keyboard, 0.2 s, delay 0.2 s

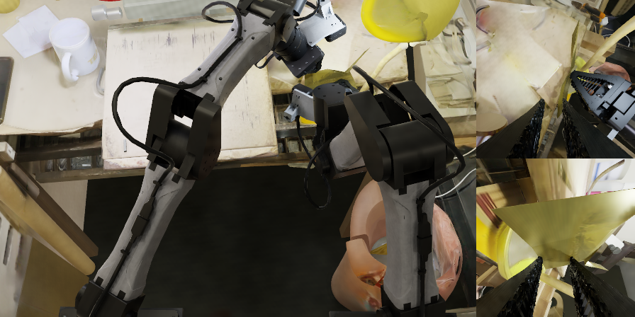R 199 858 604, 27 39 88, 8 -92 39, 42. L 131 791 629, 49 84 24, 47 -2 -88, 29. Camera 854, -2 89 46, 100 2 0

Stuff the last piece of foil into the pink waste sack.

R> f1 L> d6 f14 s2 q1 l1 x1
